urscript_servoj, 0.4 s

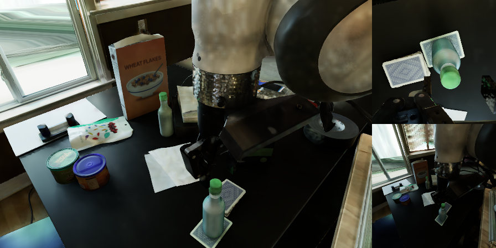R joints 4 -8 32 -153 7 145 51, 337 242 201, 0 0 -100, 34 94 0, 57. Camera 198 505 534, 50 -63 -59, -80 -60 -3
servoj([0.0768, -0.1445, 0.5623, -2.6709, 0.1272, 2.5392, 0.8987])
rq_move(91)

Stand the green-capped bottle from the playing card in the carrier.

servoj([0.0634, -0.1078, 0.5623, -2.6682, 0.0979, 2.5688, 0.9096])
